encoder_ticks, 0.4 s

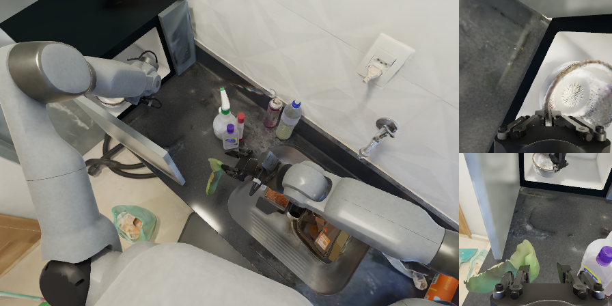R joints -127 -46 85 124 89 -18 -4, 377 92 178, 17 74 -65, 98 -17 6, 42. L joints 112 65 -26 -88 26 -26 32, 521 555 103, 14 58 -80, -17 81 56, 9. Camera 123 -26 935, 34 14 -93, 37 -93 0
605,1529,3015,3454,3063,1848,2000,42,3324,2792,1751,1051,2339,1755,2414,9

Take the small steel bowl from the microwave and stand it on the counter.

605,1529,3015,3454,3063,1848,2000,42,3314,2808,1735,1018,2344,1767,2417,0
